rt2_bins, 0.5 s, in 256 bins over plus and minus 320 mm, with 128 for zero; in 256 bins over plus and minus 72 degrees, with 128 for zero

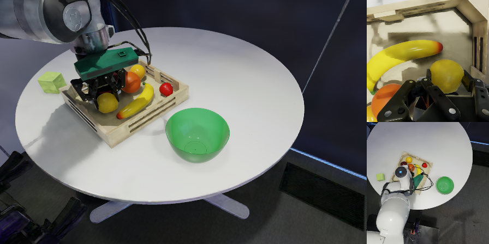R 534 9 48, -1 0 -100, -93 36 1, 58. Camera 246 -438 444, 60 38 -70, 54 -84 1

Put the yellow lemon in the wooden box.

0 127 128 126 128 128 128 27
